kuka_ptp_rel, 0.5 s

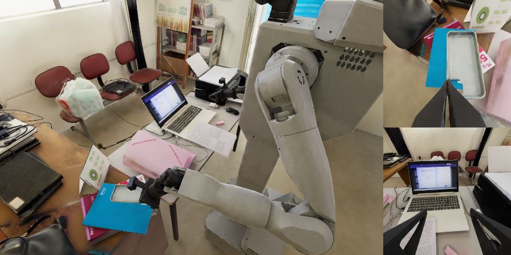R joints 30 -3 -3 126 -5 -27 1, 449 -249 241, 93 1 -36, 0 -100 -1, 89. L joints -41 22 32 -122 58 49 -29, 311 564 195, 54 33 -77, 52 -85 0, 2. Camera -76 785 939, 42 -62 -66, -82 -57 1

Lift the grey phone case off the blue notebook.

R: PTP_REL {A1 0.00, A2 -0.06, A3 0.01, A4 0.00, A5 0.00, A6 0.00, A7 0.07}
L: PTP_REL {A1 -1.85, A2 5.54, A3 -7.76, A4 -3.52, A5 2.06, A6 -3.61, A7 -2.92}
L: GRIP(0.0)
